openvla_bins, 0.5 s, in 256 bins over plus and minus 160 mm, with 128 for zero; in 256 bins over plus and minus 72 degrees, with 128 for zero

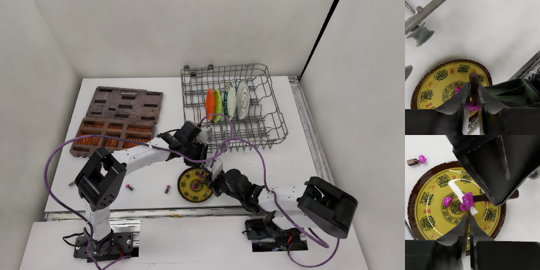R 13 183 984, -75 -21 63, 57 -69 44, 2. L 5 127 985, 56 31 77, 78 13 -62, 11. Camera 984, 2 -53 -85

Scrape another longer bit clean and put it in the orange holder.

129 140 132 128 126 126 0 128 128 128 128 128 128 0
